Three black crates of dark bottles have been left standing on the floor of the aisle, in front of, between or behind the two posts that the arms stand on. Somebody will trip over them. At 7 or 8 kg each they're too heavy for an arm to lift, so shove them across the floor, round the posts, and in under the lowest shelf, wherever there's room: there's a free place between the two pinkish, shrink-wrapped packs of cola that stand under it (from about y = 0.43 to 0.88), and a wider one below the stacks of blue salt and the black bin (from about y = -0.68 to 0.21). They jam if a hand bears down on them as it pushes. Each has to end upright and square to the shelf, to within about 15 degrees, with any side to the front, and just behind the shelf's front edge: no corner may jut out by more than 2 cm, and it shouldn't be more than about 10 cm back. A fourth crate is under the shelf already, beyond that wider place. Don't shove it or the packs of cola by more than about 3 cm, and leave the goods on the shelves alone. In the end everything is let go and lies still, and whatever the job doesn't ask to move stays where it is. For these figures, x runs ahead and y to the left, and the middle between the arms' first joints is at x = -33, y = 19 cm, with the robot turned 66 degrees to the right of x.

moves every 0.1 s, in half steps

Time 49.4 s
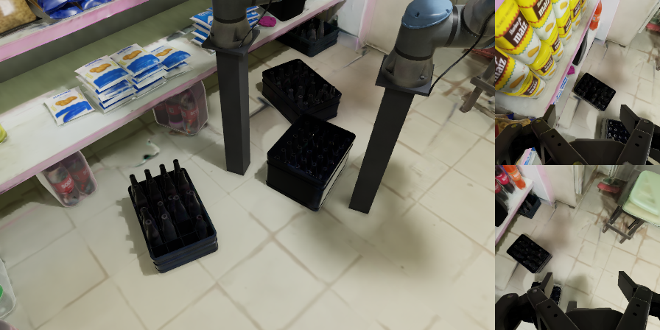C549 R671591593517590540593499463088 L504587661520588544591499459088

L503512505496504501500
L516546515488516502500
L539598524475532506500
L564652528462548512500
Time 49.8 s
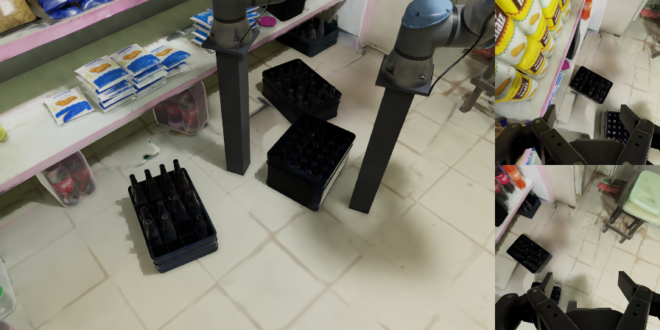C549 R671591593517590540593499463088 L508598664523592532586497449088

L590696518453562517500
L610724497446572522500
L621738466446580524500
L619738436447582528500
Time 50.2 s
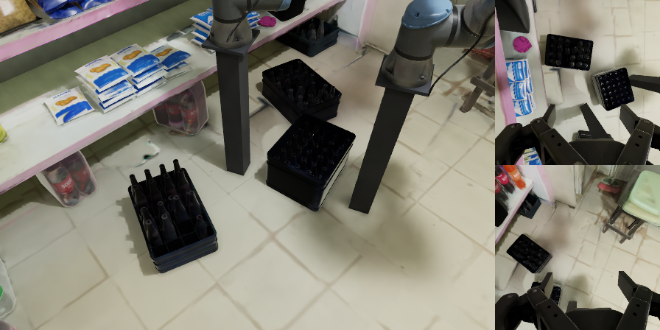C549 R671591593517590540593499463088 L528638662514599491556484419088

L605724413451578527500
L584692404459570526500
L558650414468556521500
L534592440480536513500
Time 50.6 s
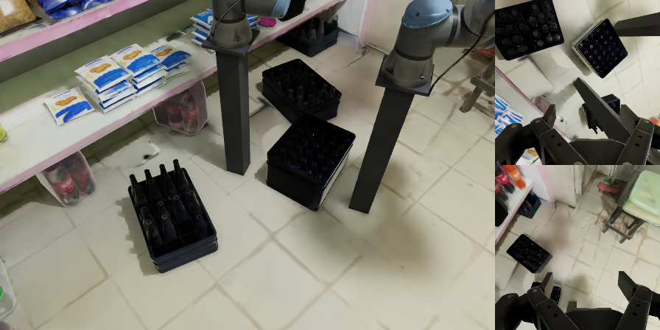C549 R671591593517590540593499463088 L542670646490594466523469408088

L513542472491516507500
L503510492
hold
hold
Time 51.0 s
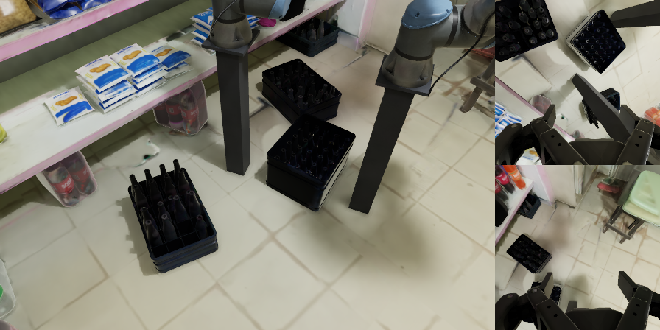C549 R671591593517590540593499463088 L543674644487592464520467408088

hold
L503504505
L512514516502506500500
L525532536506512501500
L540554555508520501500
L556576567510524502500
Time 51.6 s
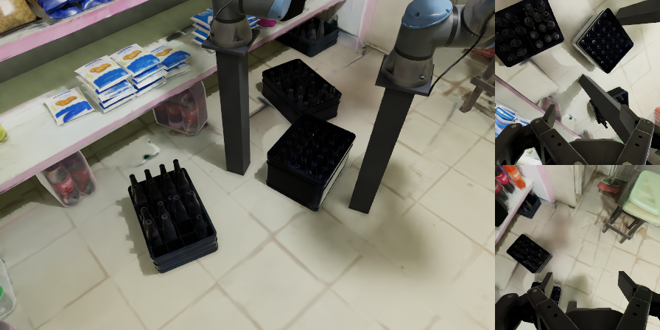C549 R671591593517590540593499463088 L548680651484594469512470405088

L573596576512530502500
L589618581516534500500
L601638579518540501500
L613660570520542501500
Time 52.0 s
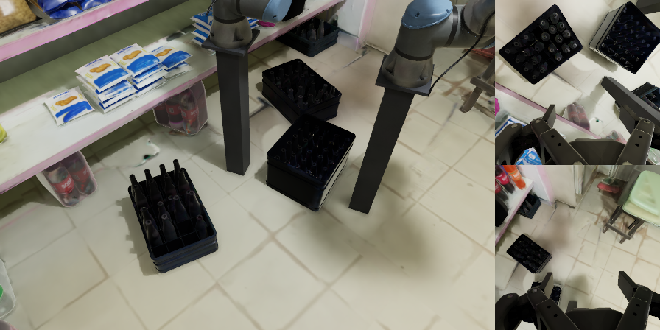C549 R671591593517590540593499463088 L564702665478596483491480402088

L623680558520544503500
L627698542522546503500
L626710520522548503500
L622720497522548503500
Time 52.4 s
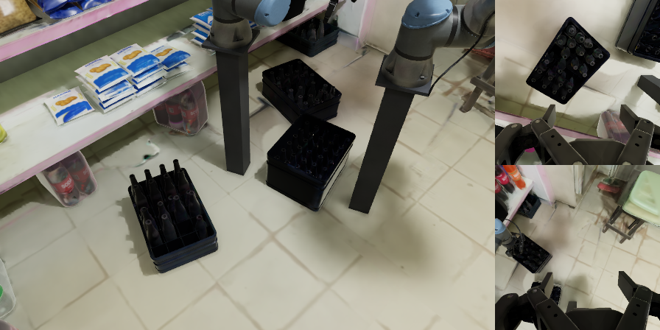C549 R671591593517590540593499463088 L587738672474597503464493407088

L611726475522546501500
L598728453522544501500
L579722433522544501500
L560714416522542503500
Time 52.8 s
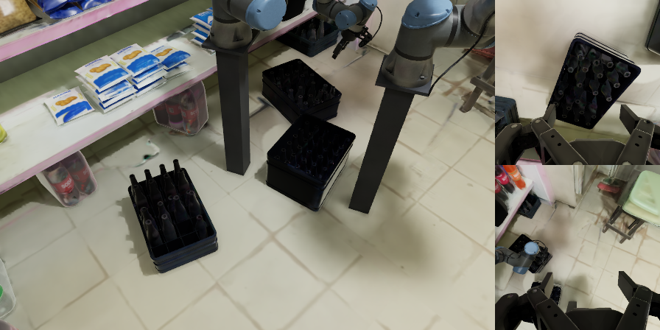C549 R671591593517590540593499463088 L604778663477594523439505421088

L537702407520540501500
L519684402520536501500
L501664403518532501500
L488642407516528500500
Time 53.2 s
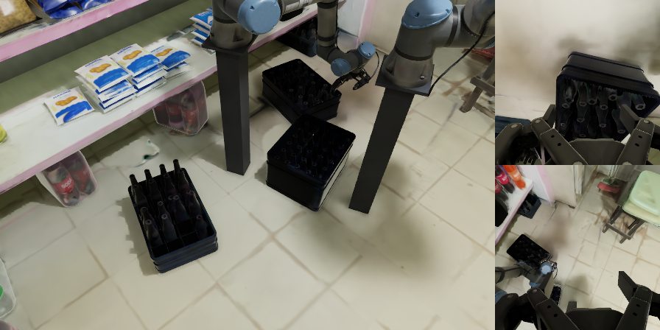C549 R671591593517590540593499463088 L608810646483590540423513437088

L478618418512524500500
L478592432510520500500
L478568448508514501500
L485540469506508501500
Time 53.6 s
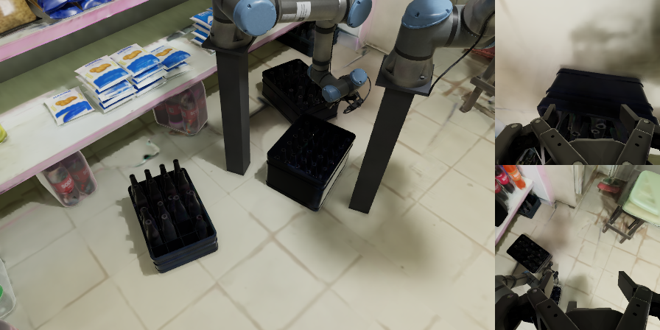C549 R671591593517590540593499463088 L604826635488588547417517447088

L492518487
L498504498
hold
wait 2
L495512503498502502500
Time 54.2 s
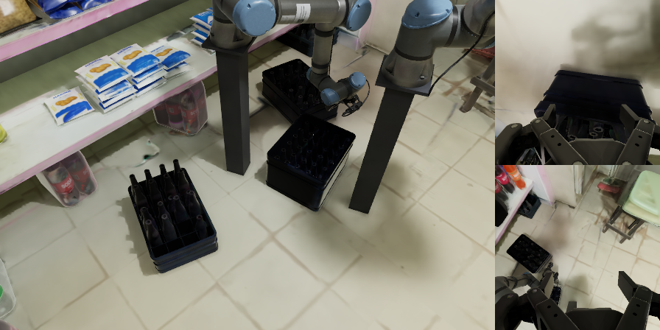C549 R671591593517590540593499463088 L603828634489587548416517448088

L491522505497502506500
L487530508497502508500
L487530508499500508500
L486530510499500506500
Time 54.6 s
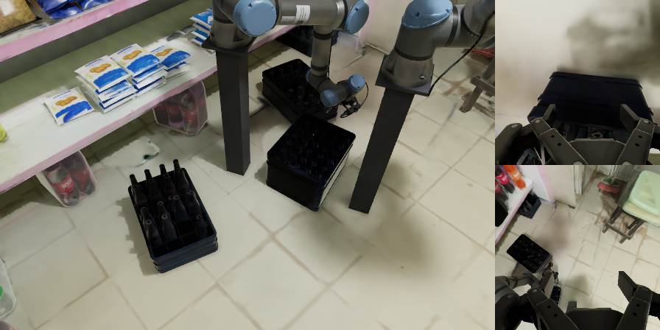C549 R671591593517590540593499463088 L601833635486587546415513449088

L487530508499500506500
L486530510497500506500
L486530510497500508500
L491522507
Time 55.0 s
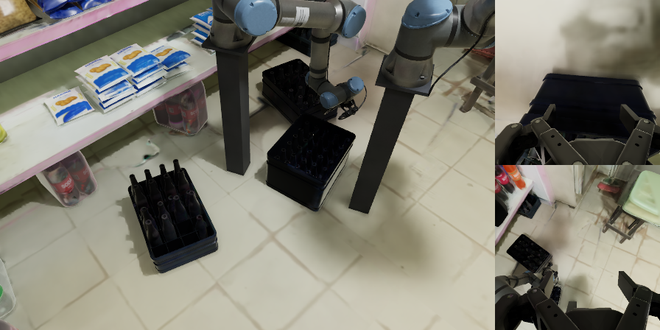C549 R671591593517590540593499463088 L599838637482587545415509449088

L489522504499502506500
L489524506499502506500
L486530510497502508500
L486530510497500506500
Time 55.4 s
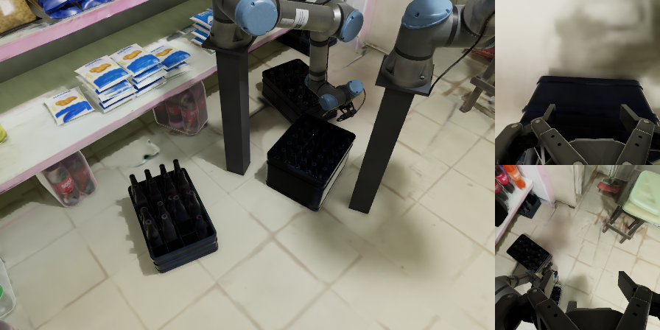C549 R671591593517590540593499463088 L598842638480587545414506450088

L487530508497500506500
L487530508499500506500
L487530508499500508500
L486530510499500508500
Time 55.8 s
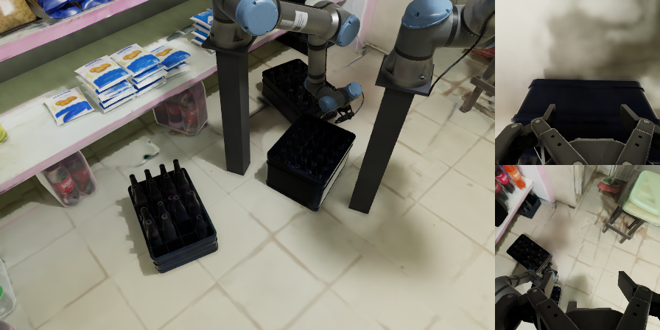C549 R671591593517590540593499463088 L595848639476587544414502450088

L491522507
L491508509
L490496511
L489492517
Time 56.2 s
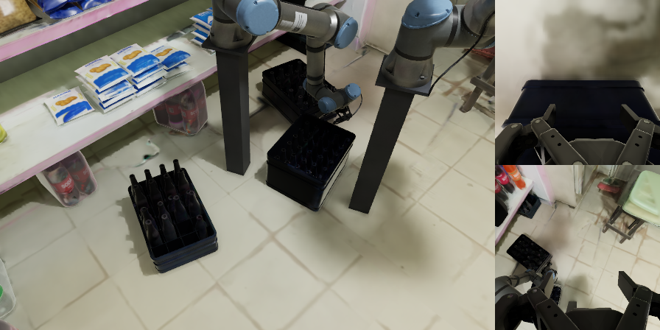C549 R671591593517590540593499463088 L593849641475586543414500450088

L495490519
L495490519
L495490519
L495490519
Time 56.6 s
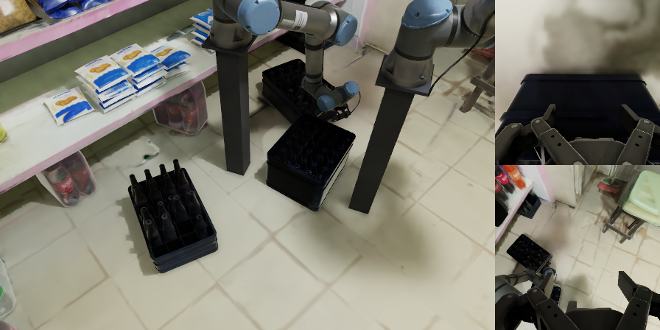C549 R671591593517590540593499463088 L592848644475586543414500450088

L495490517
L498492512
L496492514
L495490517
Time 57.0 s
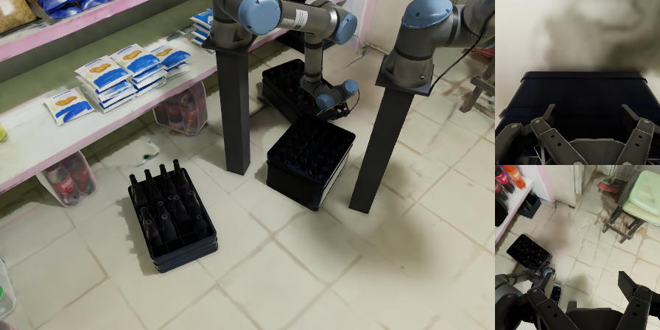C549 R671591593517590540593499463088 L591848644475587543413500450088

L493490519500498500500
L493490521
L492488523
L500500500500500500500
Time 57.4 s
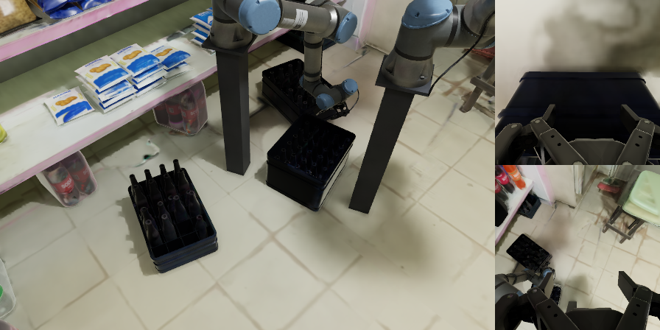C549 R671591593517590540593499463088 L590847645475587542414499450088

hold
L509506491
L507502497
L504500503504500501500
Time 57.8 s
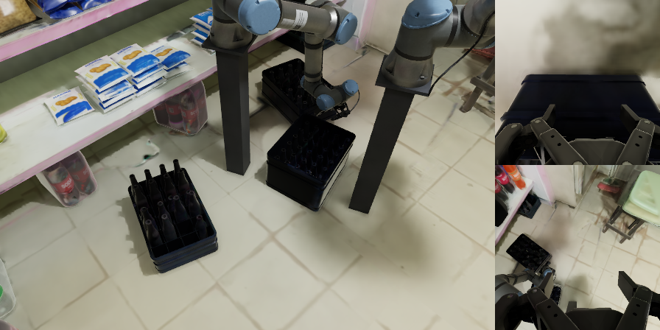C549 R671591593517590540593499463088 L591848644475587542413499450088

L492494511506498501500
L493490517
L491492517
L491492517
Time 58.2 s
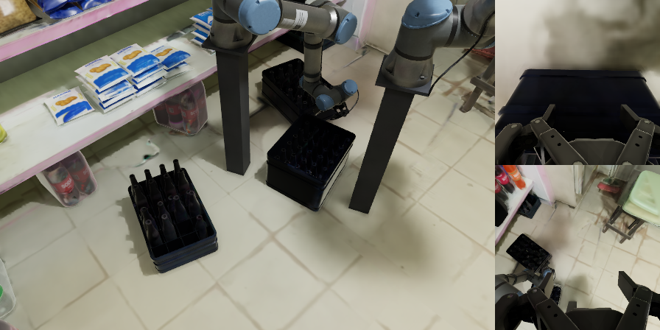C549 R671591593517590540593499463088 L590847645475586544414500449088

L495490521
L492486527
L500500500500500500500
L500500500
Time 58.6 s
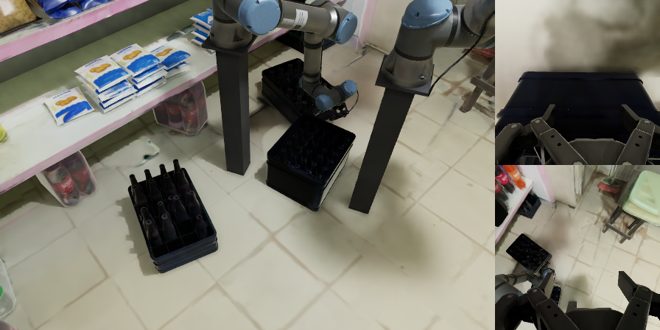C549 R671591593517590540593499463088 L589847644474586544414500450088

L504498503
L503500496
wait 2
L497496506
L494494511
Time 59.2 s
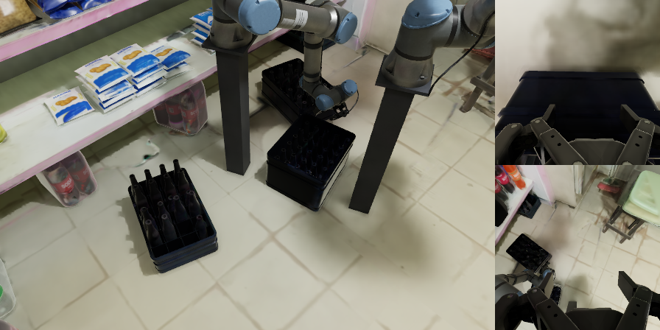C549 R671591593517590540593499463088 L589847644475586544414500450088

L493492517
L497490520
L494488523
L491484529
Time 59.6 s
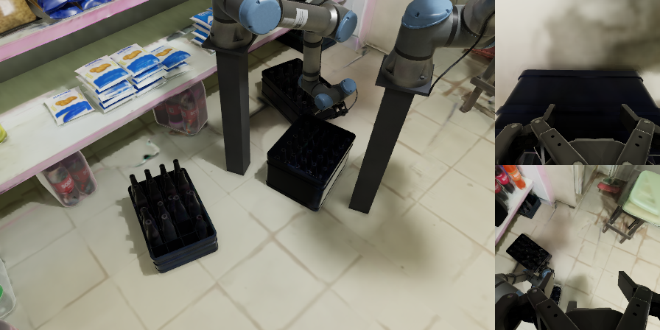C549 R671591593517590540593499463088 L588847645475587543413500450088

L491484535
L500500500500500500500
L500500500
L510506489
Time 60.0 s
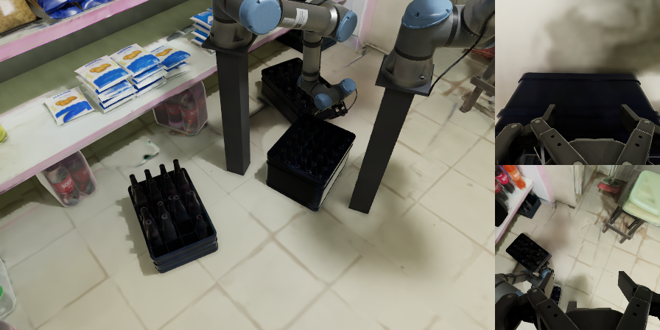C549 R671591593517590540593499463088 L588847645475587543413499450088

L504502499
L503504492
L506510501
L514520502
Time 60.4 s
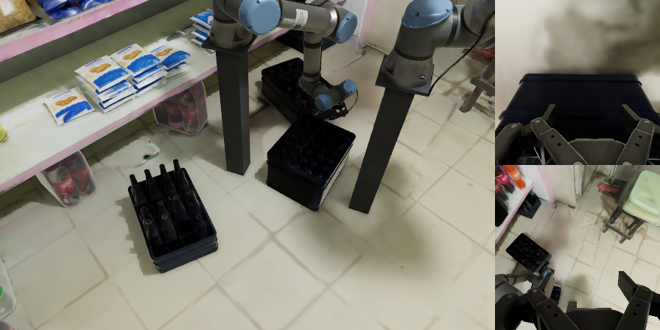C549 R671591593517590540593499463088 L589848644475587543413499450088

L514524504502500500500
L505512507
L496498512
L494492515500498500500
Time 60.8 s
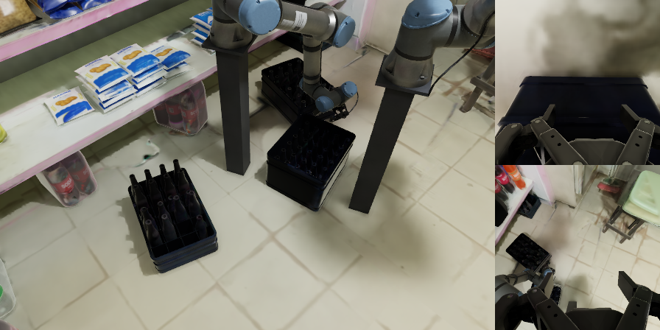C549 R671591593517590540593499463088 L590850646474586544413499450088

L497490520
L497490520
L495488517
L495488519
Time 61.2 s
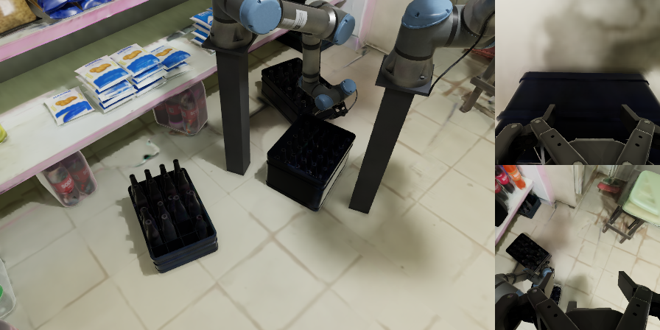C549 R671591593517590540593499463088 L589849647475587543414499450088

L494486525
L500500500500500500500
L500500500
L504504484
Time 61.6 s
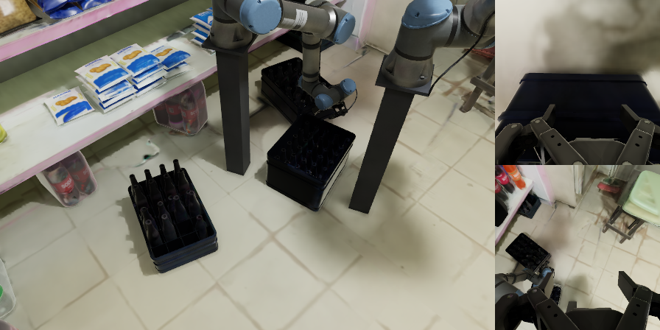C549 R671591593517590540593499463088 L589849647474587543414499450088

L503502492
hold
L497498506502500500500
L496494512
L493492517
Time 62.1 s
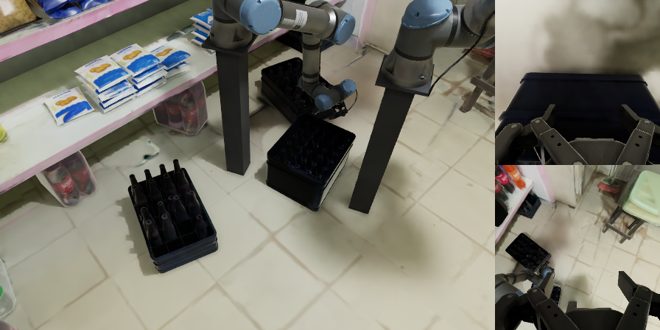C549 R671591593517590540593499463088 L589849647474586544414500450088

L493492517502498500500
L495488519
L497486522
L494484527
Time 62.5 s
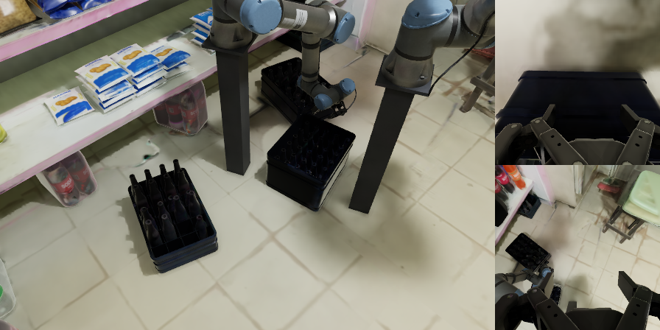C549 R671591593517590540593499463088 L588848647474586543414499450088

L500500500500500500500
L500500500
L506508475
L507506483
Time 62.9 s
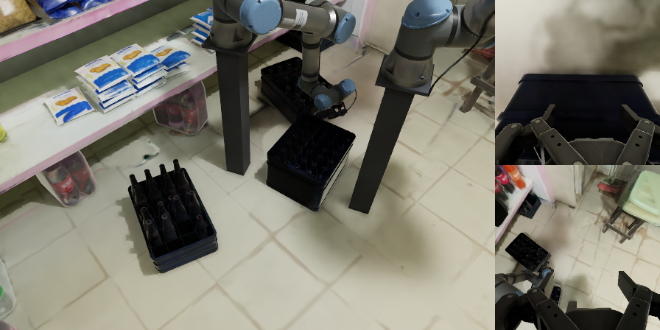C549 R671591593517590540593499463088 L588848646474586543414500450088

L501504492
hold
L497496506
L496494512502498500500
L493490517
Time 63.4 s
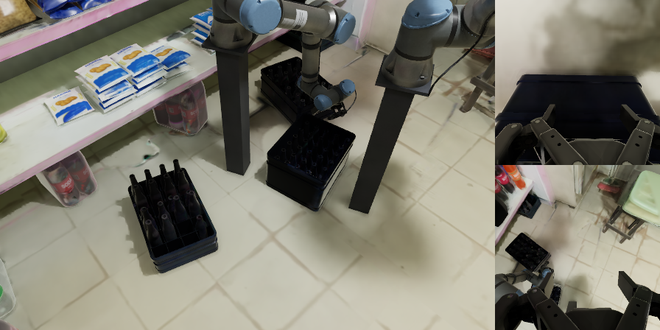C549 R671591593517590540593499463088 L587848647474586544414499449088

L497488520
L495488519
L497490520
L497490520
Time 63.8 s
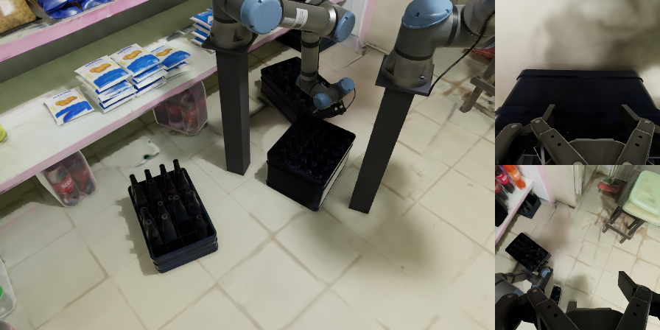C549 R671591593517590540593499463088 L587847649474586543414499450088

L496488526502496500500
L494488525
L493488531
L500500500500500500500
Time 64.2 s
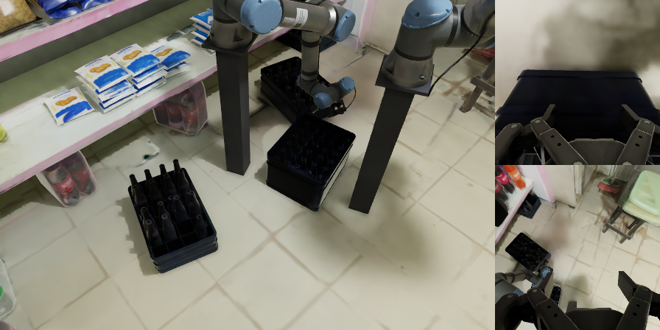C549 R671591593517590540593499463088 L586847649474586543414499449088

L500500500
L508502489
L503500494
hold
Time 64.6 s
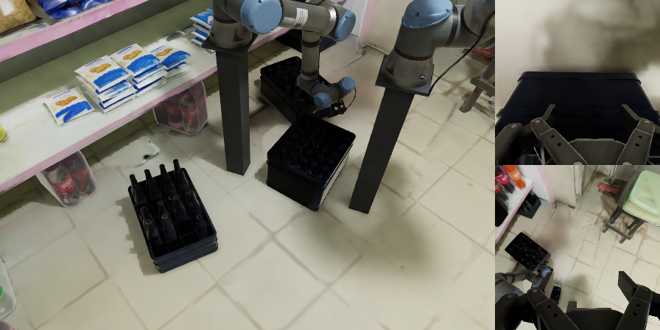C549 R671591593517590540593499463088 L587847649474586543414499449088

L497496506
L494494511502498498500
L493492517
L497490520
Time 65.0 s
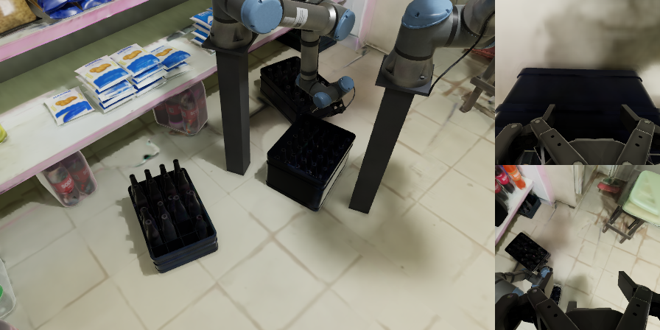C549 R671591593517590540593499463088 L586846650474586543414500449088

L495490519
L494486525
L491484529
L491482535504496501500
